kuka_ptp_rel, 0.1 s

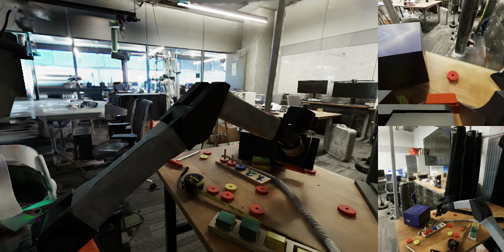R joints -15 144 121 -6 -21 -11, 659 -119 47, 88 13 -46, 14 -99 -1, 60. Camera -2 -329 316, 64 74 -22, 76 -65 1

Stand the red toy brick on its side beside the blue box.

PTP_REL {A1 0.04, A2 0.07, A3 -0.23, A4 0.23, A5 0.09, A6 0.07}
GRIP(20.2)
